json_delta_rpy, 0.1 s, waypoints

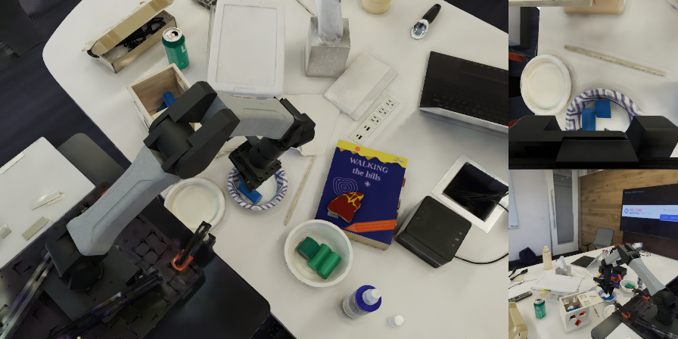R 398 -89 45, -22 34 -91, 97 -4 -25, 40. Camera 86 -343 932, 34 29 -89, 65 -76 0

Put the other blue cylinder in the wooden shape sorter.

{"arm": {"position": {"x": -12.5, "y": 1.7, "z": -15.1}, "rotation": {"roll": -0.1, "pitch": 1.5, "yaw": -0.2}, "grip": 0.55}}
